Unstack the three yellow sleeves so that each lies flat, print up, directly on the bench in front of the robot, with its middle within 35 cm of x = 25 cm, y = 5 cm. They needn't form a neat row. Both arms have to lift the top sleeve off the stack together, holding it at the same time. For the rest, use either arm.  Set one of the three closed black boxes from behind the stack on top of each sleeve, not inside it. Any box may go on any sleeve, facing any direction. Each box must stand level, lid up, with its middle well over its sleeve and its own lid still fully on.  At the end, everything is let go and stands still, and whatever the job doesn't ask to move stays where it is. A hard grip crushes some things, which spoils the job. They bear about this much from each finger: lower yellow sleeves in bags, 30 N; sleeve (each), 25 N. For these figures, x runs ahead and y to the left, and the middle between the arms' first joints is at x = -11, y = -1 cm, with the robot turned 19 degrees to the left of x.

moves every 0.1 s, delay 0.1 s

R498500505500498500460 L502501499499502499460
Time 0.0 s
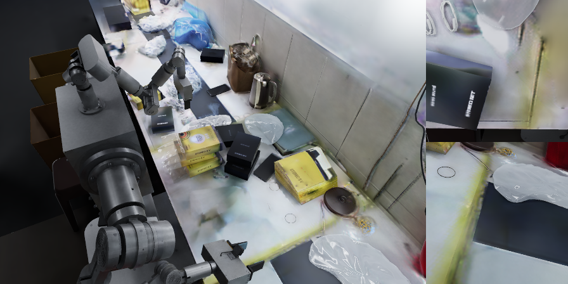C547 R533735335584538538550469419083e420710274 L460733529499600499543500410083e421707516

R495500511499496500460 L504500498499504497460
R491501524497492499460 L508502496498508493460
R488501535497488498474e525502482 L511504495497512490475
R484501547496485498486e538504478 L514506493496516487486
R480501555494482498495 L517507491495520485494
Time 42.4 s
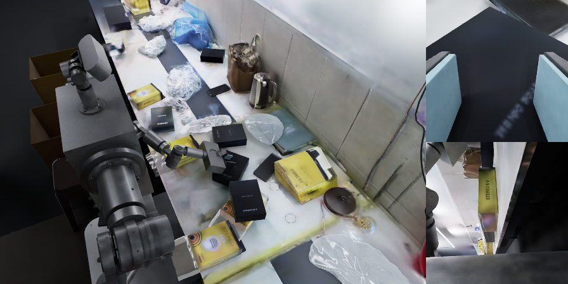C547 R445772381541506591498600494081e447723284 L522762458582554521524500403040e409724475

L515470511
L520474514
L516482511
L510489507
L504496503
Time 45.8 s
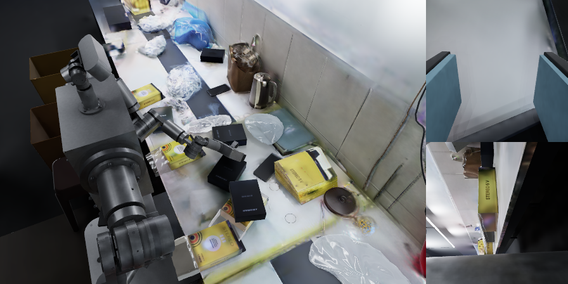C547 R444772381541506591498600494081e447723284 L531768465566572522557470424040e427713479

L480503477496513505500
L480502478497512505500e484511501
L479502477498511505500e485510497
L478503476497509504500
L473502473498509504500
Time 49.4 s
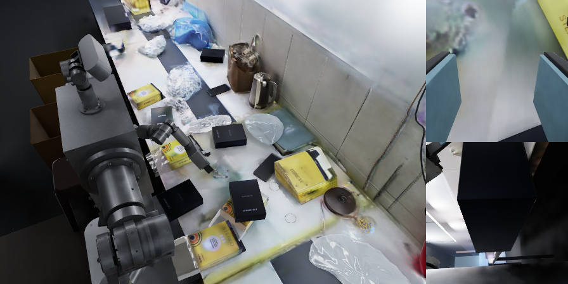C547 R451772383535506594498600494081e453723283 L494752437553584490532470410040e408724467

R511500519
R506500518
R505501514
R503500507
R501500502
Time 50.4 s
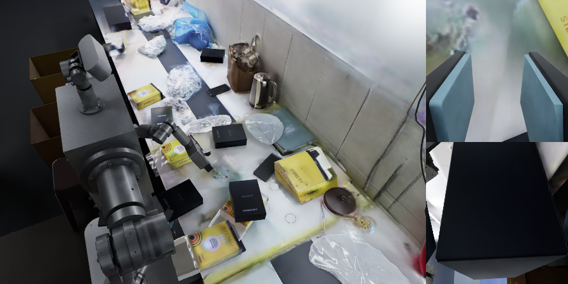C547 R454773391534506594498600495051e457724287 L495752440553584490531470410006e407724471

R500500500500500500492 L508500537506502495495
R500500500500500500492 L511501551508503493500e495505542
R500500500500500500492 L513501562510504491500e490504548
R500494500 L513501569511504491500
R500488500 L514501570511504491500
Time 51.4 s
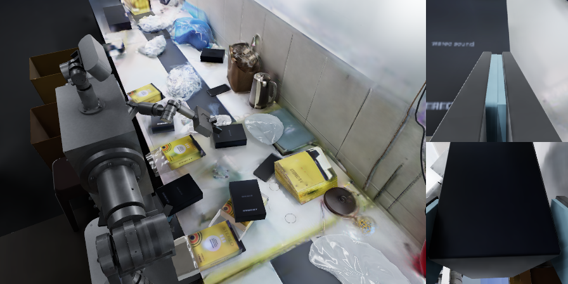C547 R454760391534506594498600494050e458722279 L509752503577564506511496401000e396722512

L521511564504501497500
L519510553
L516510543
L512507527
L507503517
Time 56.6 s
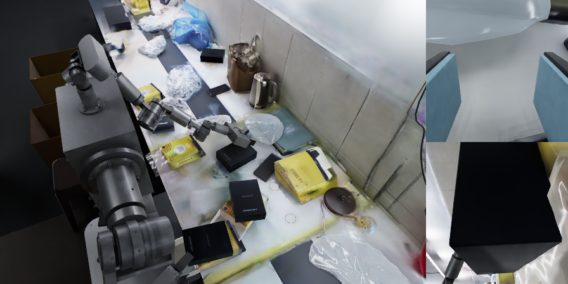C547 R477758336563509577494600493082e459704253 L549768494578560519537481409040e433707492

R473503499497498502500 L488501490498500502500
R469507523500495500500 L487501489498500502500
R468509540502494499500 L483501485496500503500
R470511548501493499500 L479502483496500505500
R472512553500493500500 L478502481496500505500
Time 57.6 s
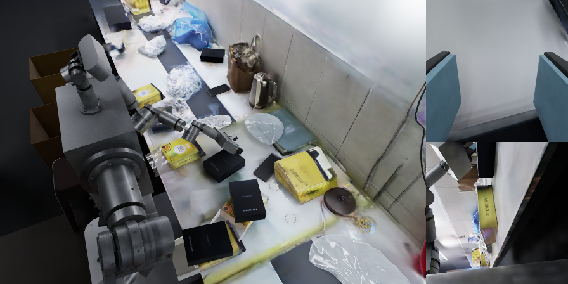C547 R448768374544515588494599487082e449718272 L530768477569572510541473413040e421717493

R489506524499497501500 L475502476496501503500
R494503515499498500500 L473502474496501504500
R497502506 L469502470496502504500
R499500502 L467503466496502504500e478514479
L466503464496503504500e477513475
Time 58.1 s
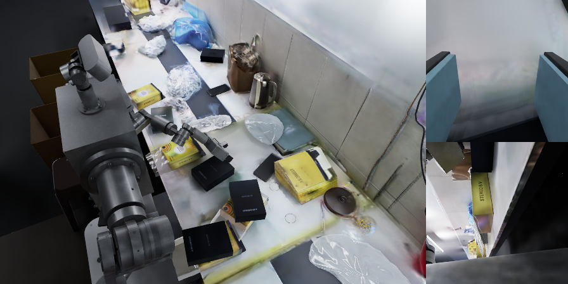C547 R445769381541516590494599485082e448720278 L515768463564577504541471414040e413722488

L466502463496503504500
L468502465497503504500
L470502465497503503500
L472501465498504503500e481506475
L472501465499505503500e481505472
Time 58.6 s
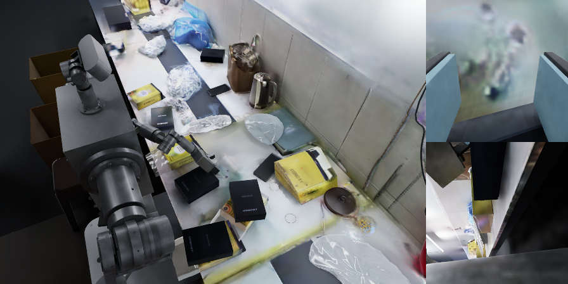C547 R445769381541516590494599485082e448720278 L498769445558581496537469413040e403726477

L472501464499505503500
L472502465499505503500
L477501470499504503500
L481500475499504503500e485500477
L487500483e486499479
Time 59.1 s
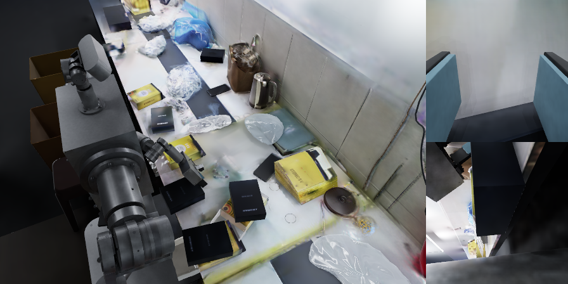C547 R445769381541516590494599485082e448720278 L485770427553584490531470410040e396727467

L491501488
L496500495
hold
L502494501
L504488501
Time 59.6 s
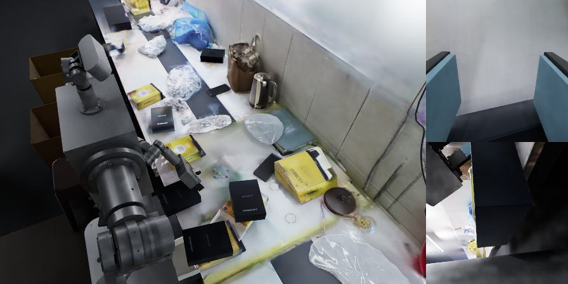C547 R445769381541516590494599485082e448720278 L483769426552585490531470410040e395727463

L509476506500502500500
L514466511501503499500e518494495
L525467529505508496500e525495514
L532474544508514495500
L536479554511516494500
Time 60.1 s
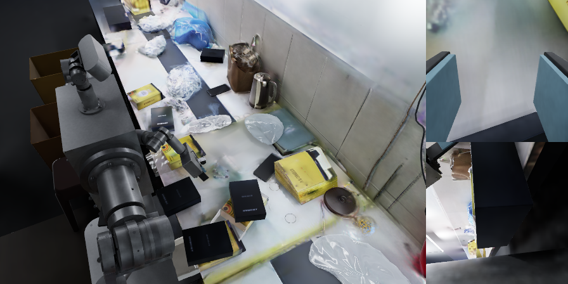C547 R445769381541516590494599485082e448720278 L493755436554583488518475405040e404724469

L537481556511516493500
L536482557511516493500
L535482557512516494500
L530484549510514495500
L525486541508511495500
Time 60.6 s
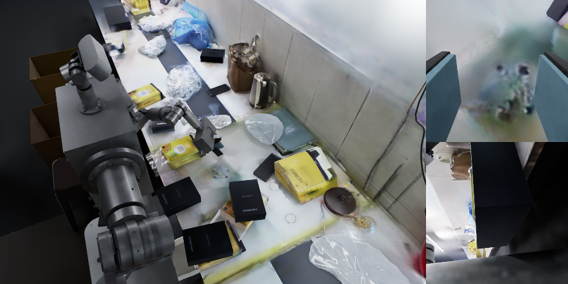C547 R445769381541516590494599485082e448720278 L511746464559579486486493401040e416719494

L516492528505507497500
L510494517503504499500
L505497508502502499500
L502499503
hold
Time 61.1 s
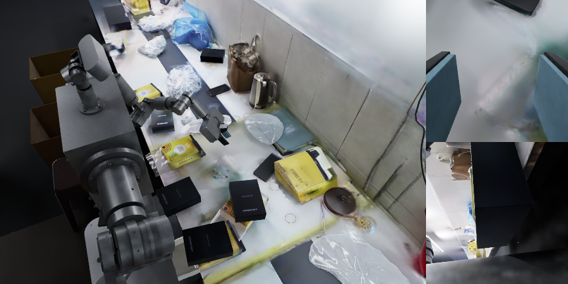C547 R445769381541516590494599485082e448721278 L516743472561578485478499402040e420715503

hold
hold
R502502505
R504503511500499501500
R507503518
R509504522
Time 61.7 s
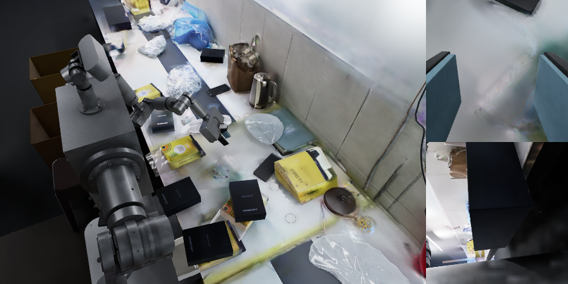C547 R446770386540517590493599485082e448722280 L516743472561578485478499402040e420715503

R509503522
R509503520
R508502517
R506502514
R503501507
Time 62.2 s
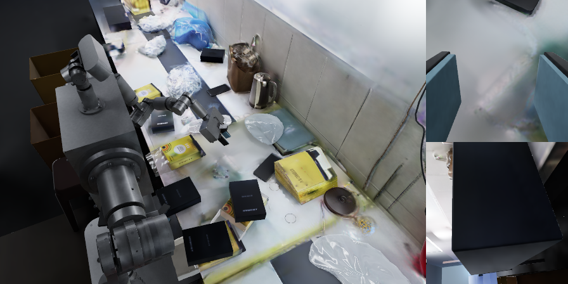C547 R450772395540516590493599485082e450724286 L516743472561578485478499402040e420715503

R501500502
hold
hold
R500500500501500500460
R501500500501500500460
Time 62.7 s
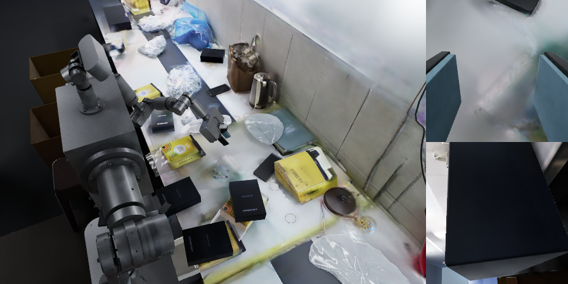C547 R450773396540516590493599485067e450724288 L516743472561578485478499402040e420715503

R501500500500500500475
R500500500500500500490
R500500500500500500490
R500500500500500500490
hold
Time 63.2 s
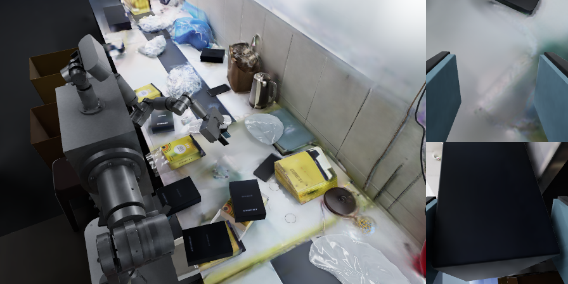C547 R450773396540516590493599485052e450724287 L516743472561578485478499402040e420715503

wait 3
R500494500
R500489500
R500478500
R500468499
R500474499
R501484499
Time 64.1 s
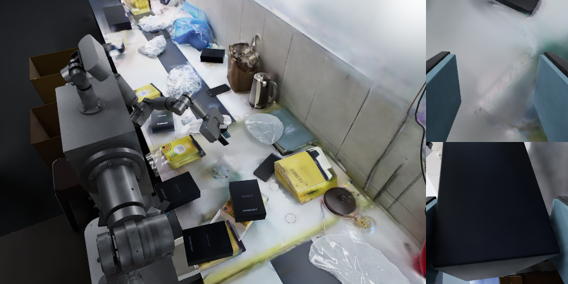C547 R450761396540516590493599485052e450723282 L516743472561578485478499402040e420715503

R501493499
R500498499
hold
hold
R501495502
R502491503500499500490
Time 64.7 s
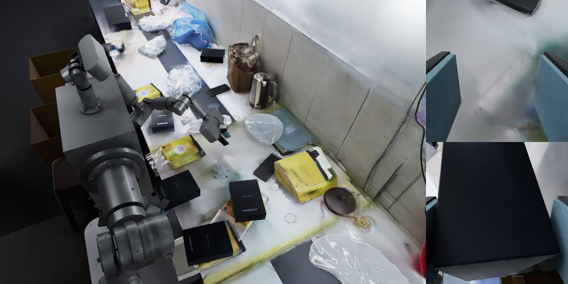C547 R450758396539516590493599485052e450722279 L516743472561578485478499402040e420715503

R504481505500497500490
R506473507500495500490
R510467519500492500490
R514465529500489500490
R517473539501487500490
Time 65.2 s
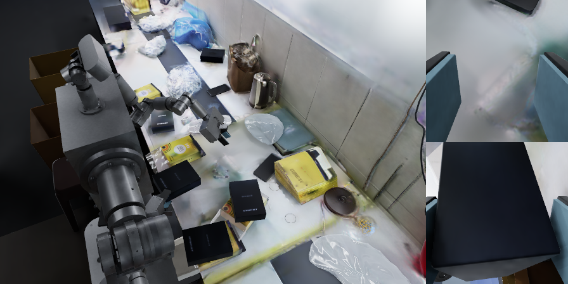C547 R454745404528517594495598483052e456721280 L516743472561578485478499402040e420715503

R517484547501486500490
R518490551501485499490
R518491552501485499490
R515496553501486499490
R511500554501486500490
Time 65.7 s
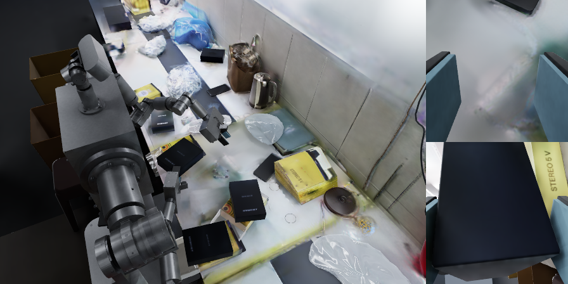C547 R462741433498517599499599483052e476722302 L516743472561578485478499402040e420715503

R505508552501488499490
R500514551501490498490
R496516544500492497490
R495514537500494497490
R494514524501496499490
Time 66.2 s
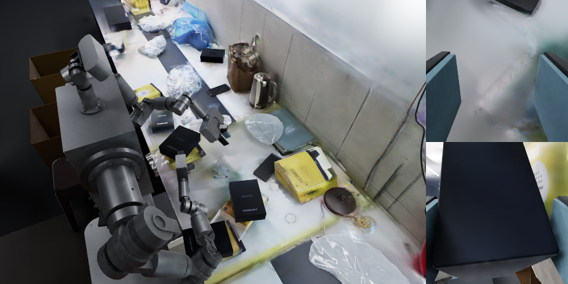C547 R461749454484517597502599483052e496714328 L516743472561578485478499402040e420715503

R497514515501497499490
R498516507
R499514504
R499513501
R499510500
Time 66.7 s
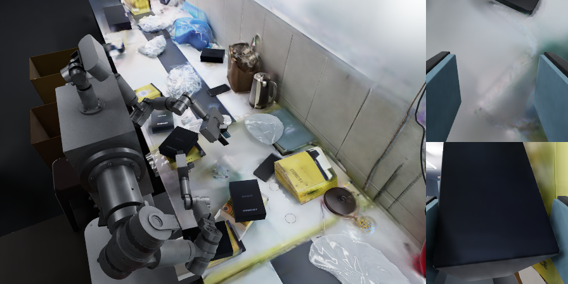C547 R460756458481516597503599484052e496710340 L516743472561578485478499402040e420715503

R500505500
hold
hold
hold
R500501500498500500531
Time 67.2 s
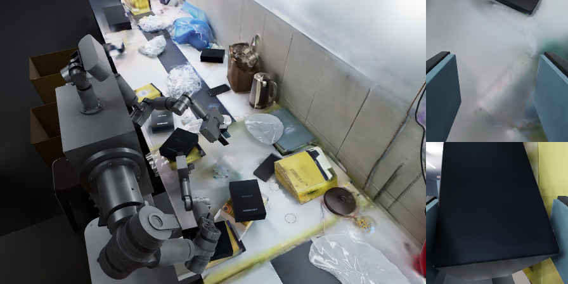C547 R460758458482517597503599484052e496710340 L516743472561578485478499402040e420715503

R499502500496500500531
R500502500495500499519
R501502500495500499500
R501500494496500500500
R502500488497500499500
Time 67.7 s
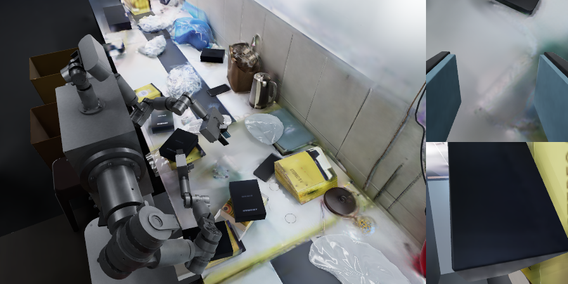C547 R460758457482524595505597477082e497712335 L516743472561578485478499402040e420715503

R505499476496500499500
R507497467494500499500
R507484471497500500500
R504471478501500502500
R503475486
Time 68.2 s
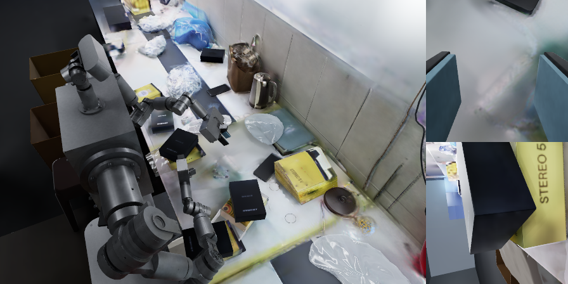C547 R463751445482528594506596473082e496716321 L516743472561578485478499402040e420715503

R502484491e477514479
R500492496
R499497499e501500499
Re511495502
hold
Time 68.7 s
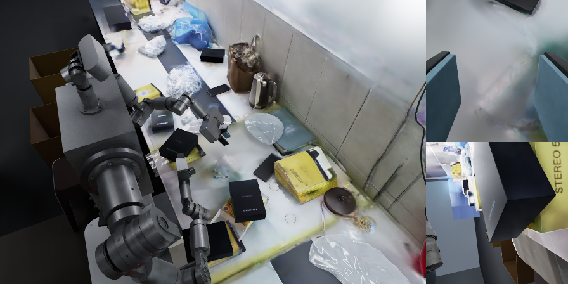C547 R463747443482527594505596473082e489721313 L516743472561578485478499402040e420715503

hold
hold
hold
hold
hold
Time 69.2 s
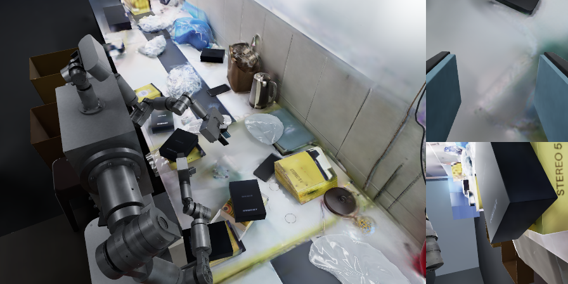C547 R463747443482527594505596473082e490720313 L516743472561578485478499402040e420715503

hold
hold
hold
hold
hold
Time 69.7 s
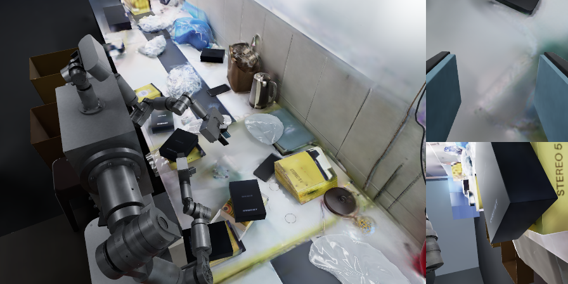C547 R463747443482527594505596473082e490720313 L516743472561578485478499402040e420715503

hold
hold
hold
hold
hold
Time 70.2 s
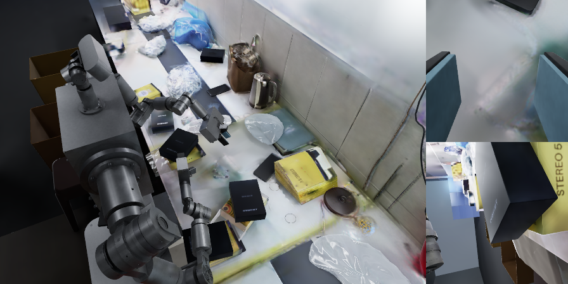C547 R463747443482527594505596473082e490720313 L516743472561578485478499402040e420715503

hold
hold
hold
hold
hold
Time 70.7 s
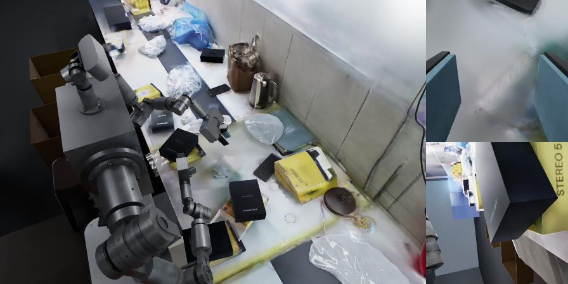C547 R463747443482527594505596473082e490720313 L516743472561578485478499402040e420715503

done
